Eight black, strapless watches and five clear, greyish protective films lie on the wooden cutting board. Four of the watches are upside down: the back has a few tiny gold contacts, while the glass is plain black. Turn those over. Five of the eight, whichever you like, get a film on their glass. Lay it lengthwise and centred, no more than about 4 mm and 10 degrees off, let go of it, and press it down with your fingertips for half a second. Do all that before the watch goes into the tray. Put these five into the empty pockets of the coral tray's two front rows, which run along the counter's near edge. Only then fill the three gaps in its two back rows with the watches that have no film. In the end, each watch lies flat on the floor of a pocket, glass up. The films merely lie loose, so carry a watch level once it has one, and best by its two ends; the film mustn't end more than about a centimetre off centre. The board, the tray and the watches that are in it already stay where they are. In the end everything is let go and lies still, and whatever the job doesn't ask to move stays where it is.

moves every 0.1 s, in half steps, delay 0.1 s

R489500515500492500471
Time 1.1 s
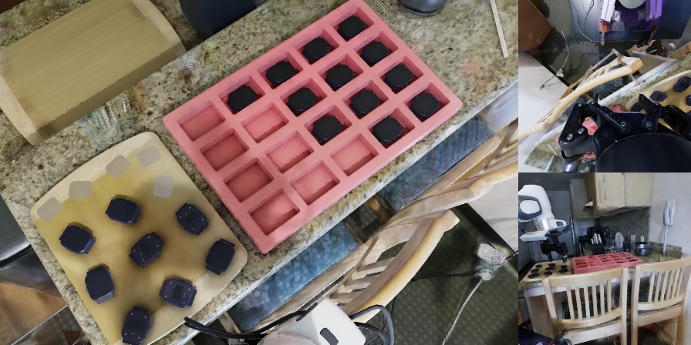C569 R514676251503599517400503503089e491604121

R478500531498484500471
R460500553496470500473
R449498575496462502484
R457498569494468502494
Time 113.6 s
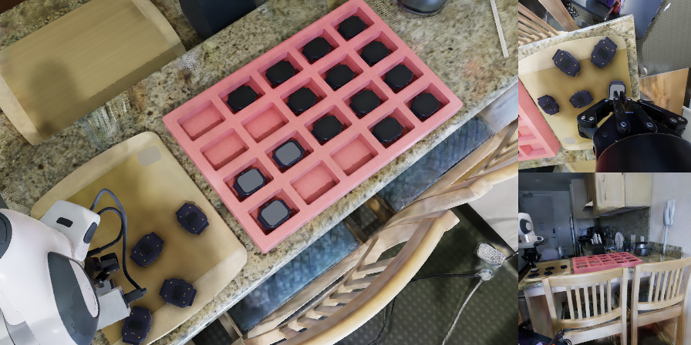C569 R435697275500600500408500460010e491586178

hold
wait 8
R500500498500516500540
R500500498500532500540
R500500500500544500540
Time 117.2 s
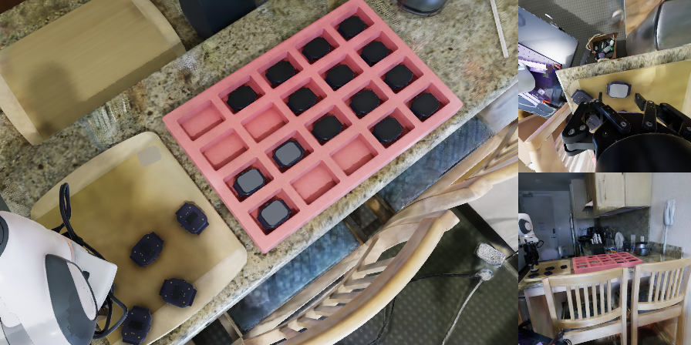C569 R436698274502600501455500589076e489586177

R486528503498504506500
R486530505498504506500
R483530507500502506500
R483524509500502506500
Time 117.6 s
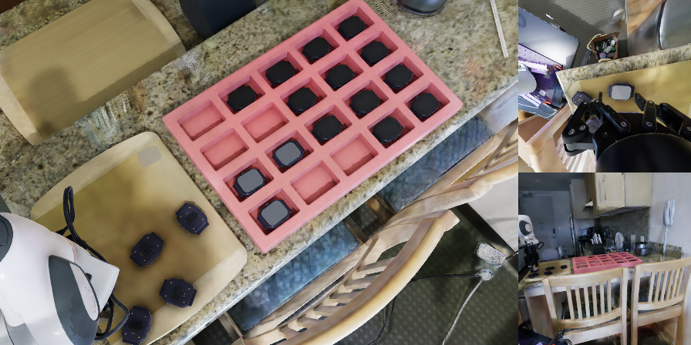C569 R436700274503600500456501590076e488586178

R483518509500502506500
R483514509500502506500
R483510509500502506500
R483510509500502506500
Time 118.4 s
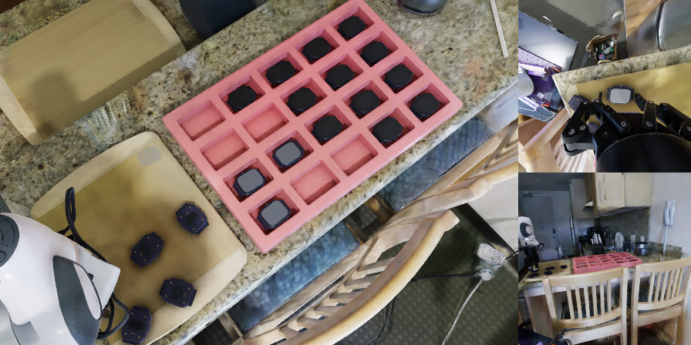C569 R435703274501600500457500590076e488586180

R498500504
R498496502
R500496502
R500496502
R500496502
R500496502
hold
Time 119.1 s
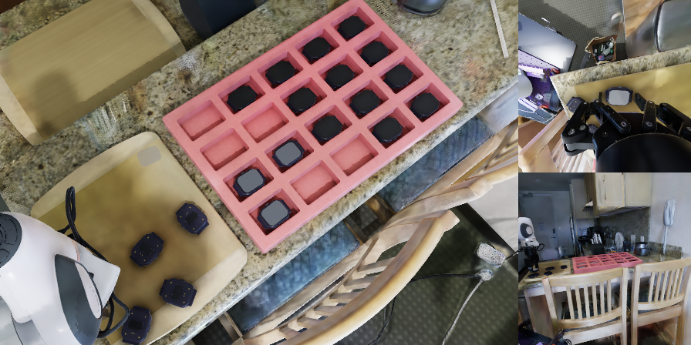C569 R434703275500600500457500590076e487586181

hold
hold
hold
R502500498500500500479
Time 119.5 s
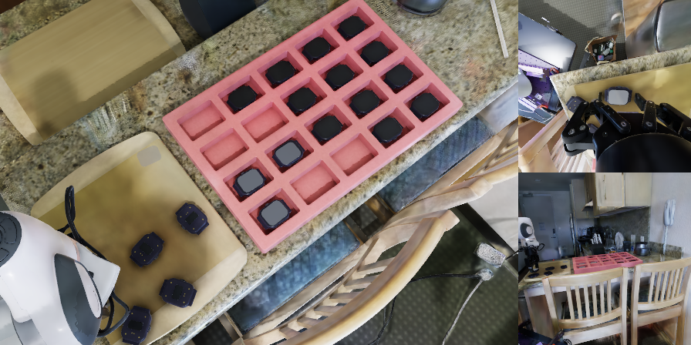C569 R434703275500600500457500590076e487586181

R502500498500500500479
R502500498500500500481
R502500498500500500492
R502500498500500500494
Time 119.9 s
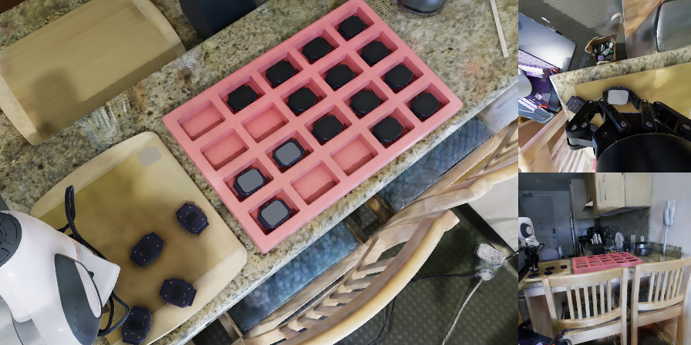C569 R434703275500600500457500590061e488586180

R502500498500500500494
R502500498500500500494
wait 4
R502480498
R502462498500498500490
R522440507498482500490
R543424519500468500490
R566434533500460500490
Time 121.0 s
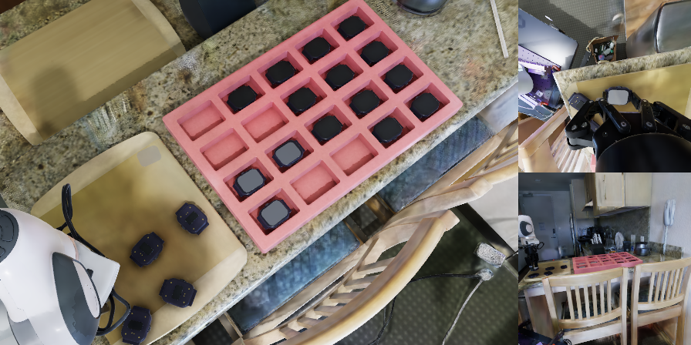C569 R435699275500600500452500588061e488586179

R580452539500458500490
R570472533498464498490
R572486535498464498490
R574492537500460496490
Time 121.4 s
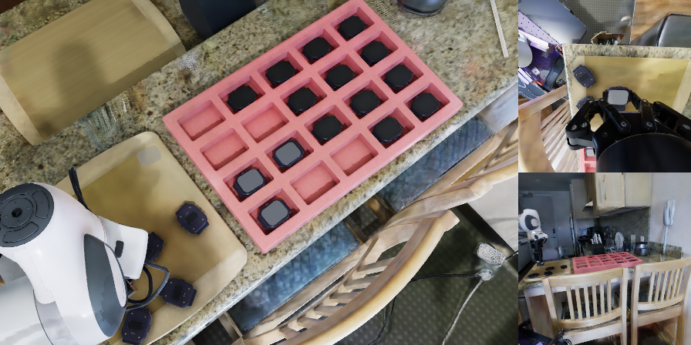C569 R445692280498600500437499578061e491586176

R568494537500464496490
R573496541500462494490
R579496545500460494490
R571498543501464492490
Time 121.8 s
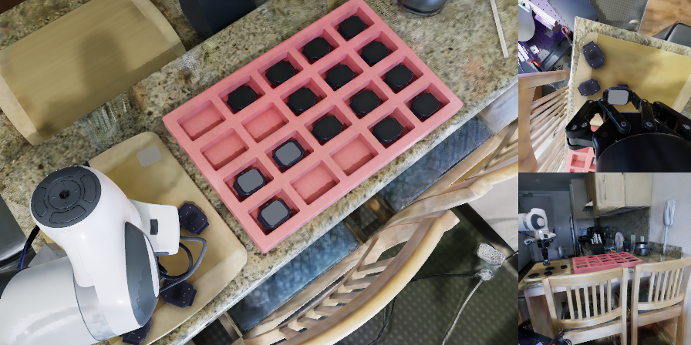C569 R456691284497600500422498563060e493586177

R577500547501464492490
R583500550501460492490
R573500547501464492490
R579500549501462492490
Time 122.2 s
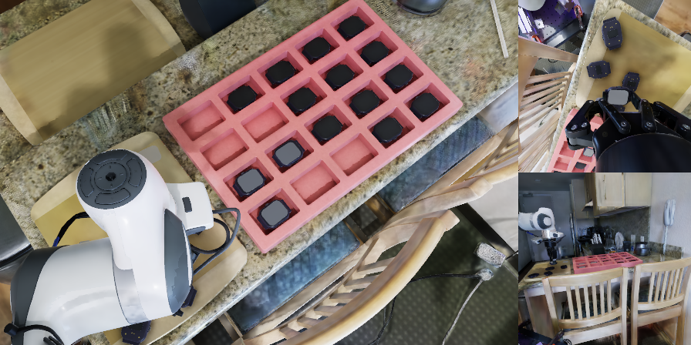C569 R467691289496600500412497547060e494586179

R583502552501460492490
R575502549501464492490
R581502552501462492490
R585502554501460490490
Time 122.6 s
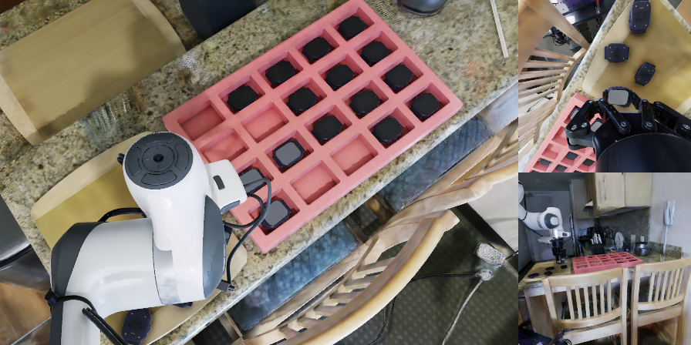C569 R476691294496600500405496532060e494586181

R575502549501464490490
R581502552501462490490
R585502554501460492490
R577502551501464492490
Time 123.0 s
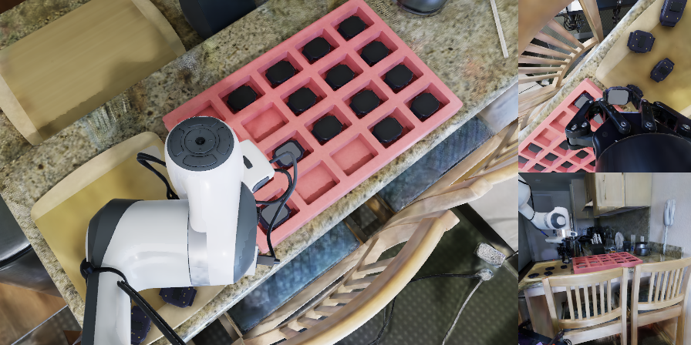C569 R488691300496600500401496511060e495586186

R581502554501464492490
R583502554499460492490
R571502551498464494490
R577502551498464494490
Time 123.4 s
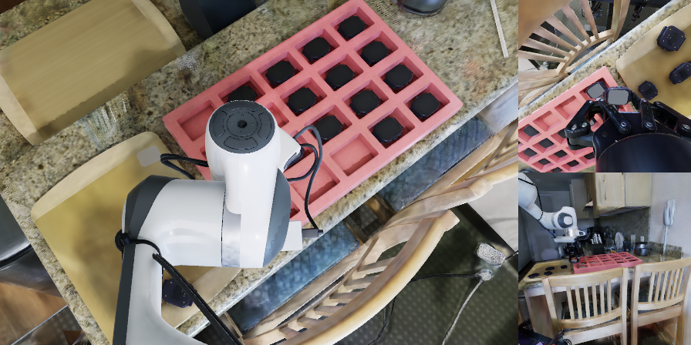C569 R500691305498600501400498492060e495587190

R579502553498462496490
R569500549498466496490
R573500551498464498490
R575502553498462498490
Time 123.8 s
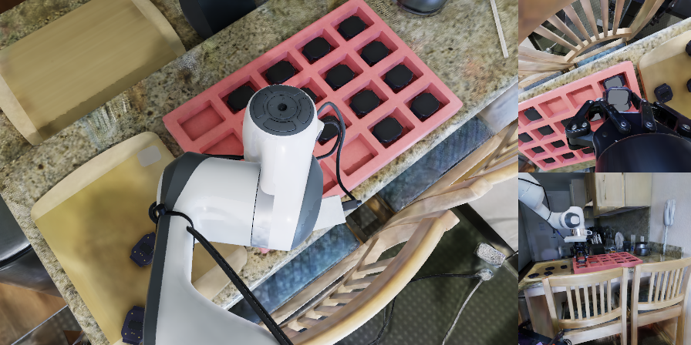C569 R511691310499600501404499474060e496589196

R567502549498466498490
R569506551496466496490
R567506549496466496490
R561506548496468498490
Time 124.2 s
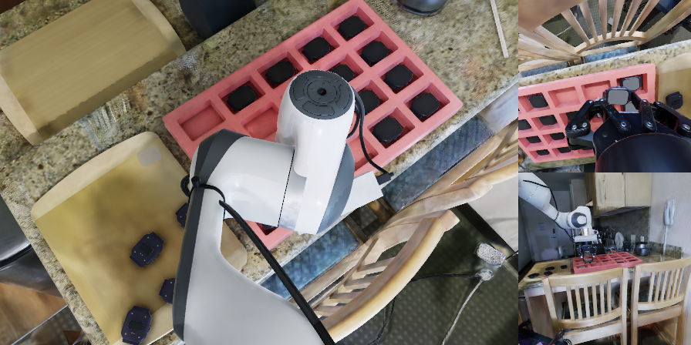C569 R521691315499600501410499456060e497591202

R547506541498476498490
R536514534498482498490
R526522528498486498490
R520524525498488498490
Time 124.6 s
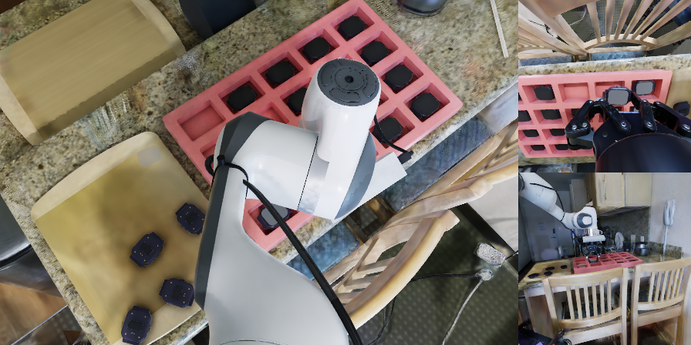C569 R528693319499600501416499445060e498593207

R518522523498490498490
R514516523500492496490
R510514523
R507516520
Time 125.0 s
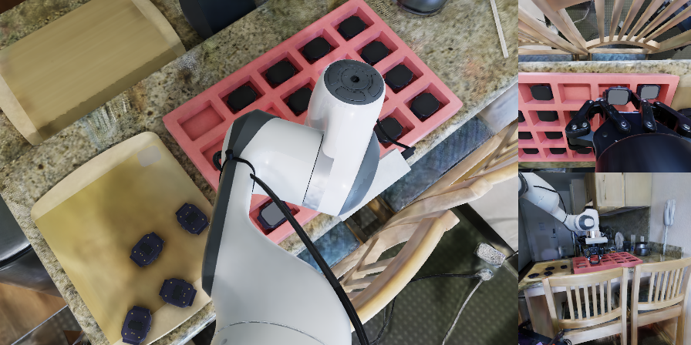C569 R530696320499600499419498441060e498594210

R507518520
R507520520
R507520520
R505514518
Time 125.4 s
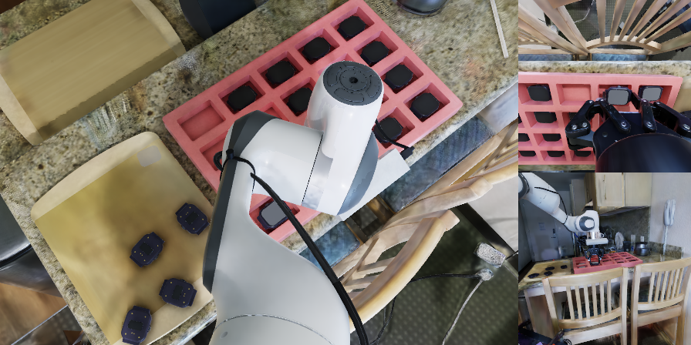C569 R530698320499600498420498440060e498595211

R505510518
R505506518
R505504518
R505504516
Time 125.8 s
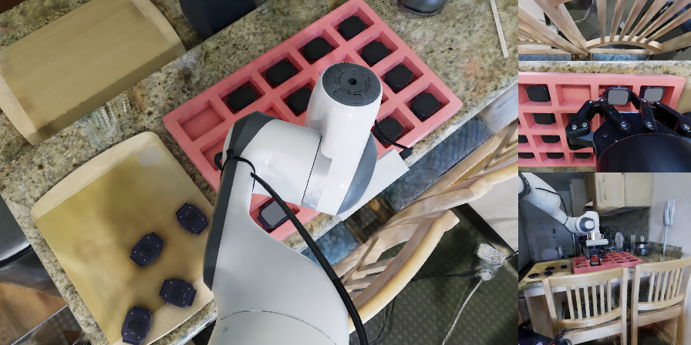C569 R531699320499600499420498440060e498595212

R503504514
R501504510
R499502508
R500500506
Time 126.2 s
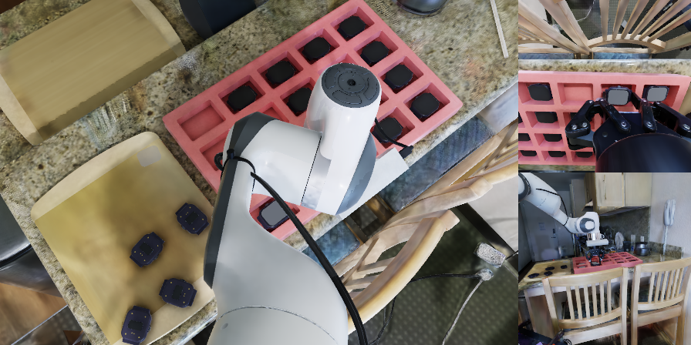C569 R531700322500600500420500440060e498595212

R498498504
hold
hold
hold
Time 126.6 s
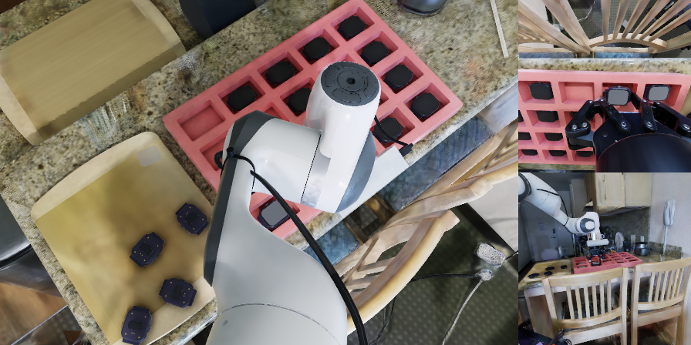C569 R531699323500600500420500440060e498596213

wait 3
R500506496
R500512496
R500510498
R500508498
R500506498
hold
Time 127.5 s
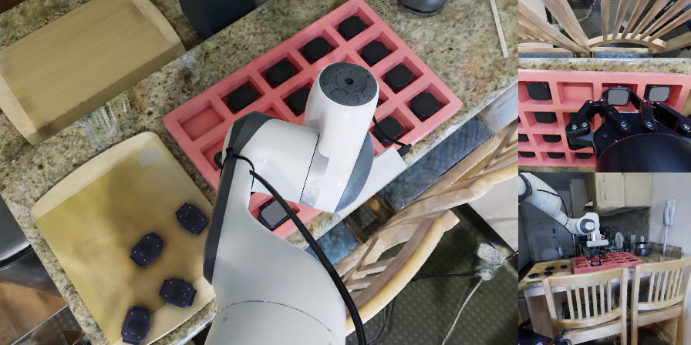C569 R531701323500600500420500440060e498596213

hold
hold
R500500498500502500514
R500500498500502500505
R498480498498502500506
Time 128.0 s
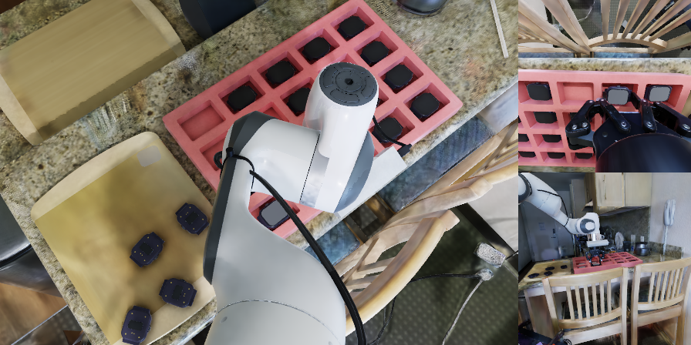C569 R531701323500600500420500440062e498596213

R496462496496500498500
R471452488489498491500
R445444476479494487500
R436450470477494482500
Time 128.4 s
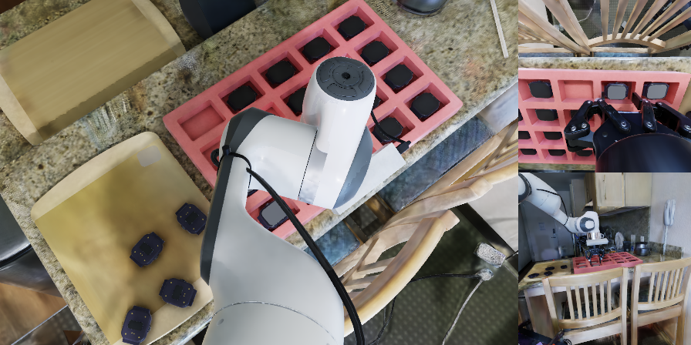C569 R530699323501600499420500440065e498596213

R426462467475494480500
R426474461473494478500
R427480457472492476500
R448482466477494480500
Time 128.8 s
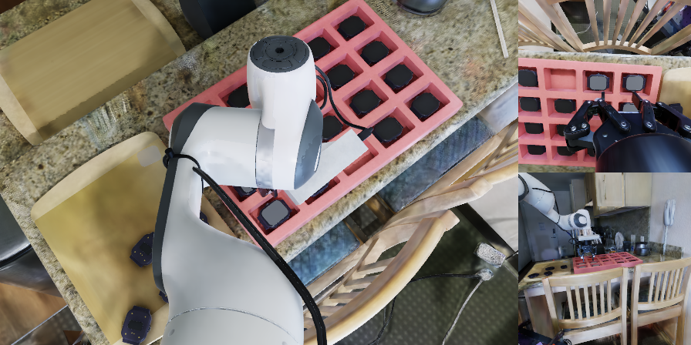C569 R516694319510599487422500437065e494595212

R448484468477496478500
R448486468476496476500
R438488468472494474500
R449490477477496478500
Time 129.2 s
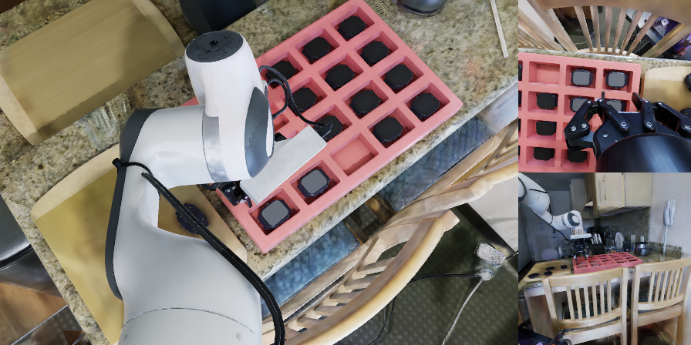C569 R505693314518596478425499434065e490596213

R447490480478496476500
R445490476476494474500
R438488474474494472500
R451488481478496476500
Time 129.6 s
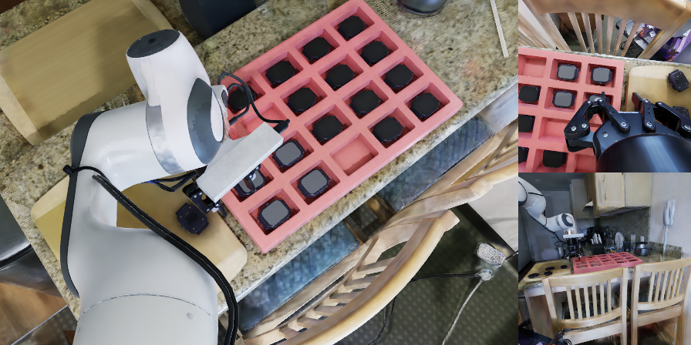C569 R494693309528591469427499432065e485598216

R447486482478496474500
R445484480478496472500
R437484478476494470500
R449486485480494475500
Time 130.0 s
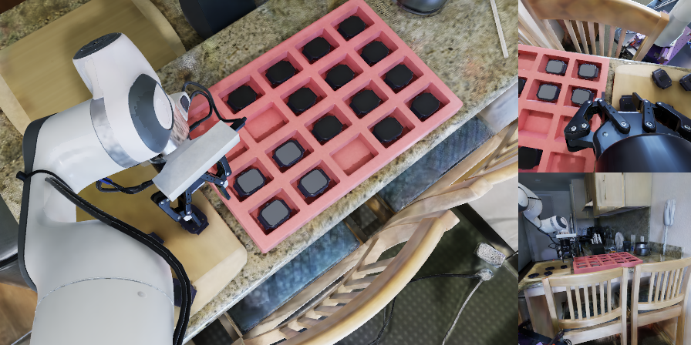C569 R483693305537584460429498430065e479602220

R445486486480494473500
R443484484480496473500
R433482481478496470500
R449482489482496475500
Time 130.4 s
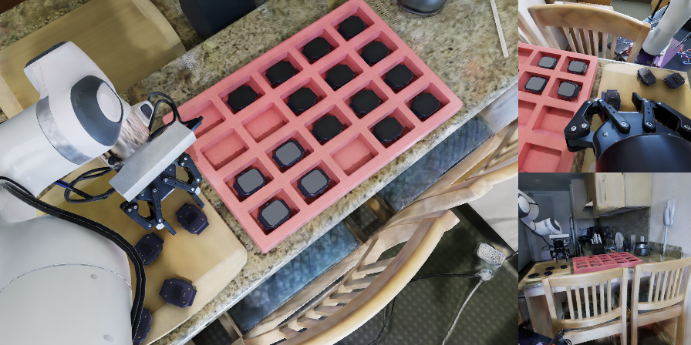C569 R472693301547576454432498427065e473607224

R443484488482494473500
R443484488482496471500
R441484486482496471500
R452486493486496475500
